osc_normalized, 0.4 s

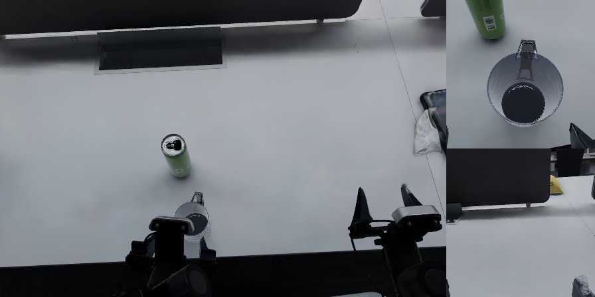R 253 -299 173, 100 2 -5, 2 -100 -6, 88. L 195 117 131, 73 -12 -68, -17 -99 -1, 88. Camera 67 21 864, 40 -1 -91, -6 -100 -2

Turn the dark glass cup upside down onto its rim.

[0.000, 0.000, 0.000, 0.000, 0.000, 0.000, -1.00, -0.021, -0.067, -0.005, 0.003, 0.064, -0.020, -1.00]
